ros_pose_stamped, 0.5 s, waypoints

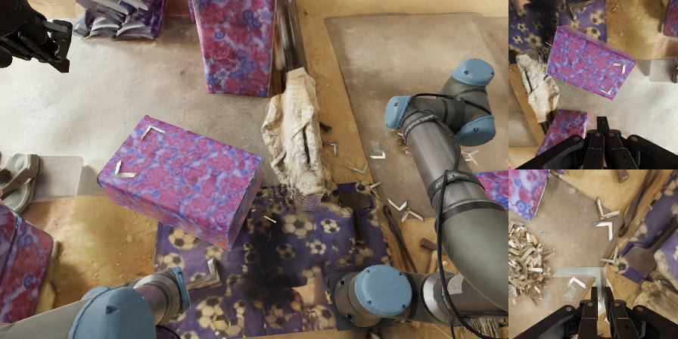R 416 -563 260, 1 0 -100, -52 85 -1, 12. L 320 250 734, 31 -4 -95, 6 100 -3, 0. Camera -84 -31 1069, 49 -3 -87, -7 -100 -1
right_pose: {position: {x: 0.4157, y: -0.5634, z: 0.2604}, orientation: {x: -0.271, y: 0.963, z: -0.002, w: 0.004}}
right_gripper: {position: 0.0122}
left_pose: {position: {x: 0.3198, y: 0.2501, z: 0.7340}, orientation: {x: 0.026, y: 0.987, z: -0.019, w: 0.155}}
left_gripper: {position: 0.0003}

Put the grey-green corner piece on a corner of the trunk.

right_pose: {position: {x: 0.4745, y: -0.4046, z: 0.2553}, orientation: {x: -0.340, y: 0.940, z: 0.005, w: 0.004}}
right_gripper: {position: 0.0002}
left_pose: {position: {x: 0.3199, y: 0.2503, z: 0.7339}, orientation: {x: 0.026, y: 0.987, z: -0.018, w: 0.155}}
left_gripper: {position: 0.0004}
